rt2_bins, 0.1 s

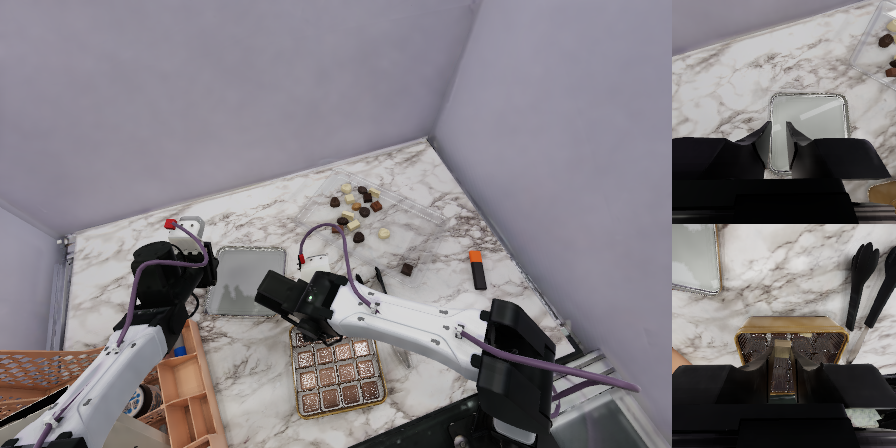R 286 -34 77, 29 -6 -95, -15 -99 2, 24. L 516 169 97, 80 -29 -53, -35 -94 0, 26. Camera 125 -10 756, 50 -17 -85, -34 -94 -1

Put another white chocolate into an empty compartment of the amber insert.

0 128 128 127 127 128 128 255 128 128 128 128 128 128 177
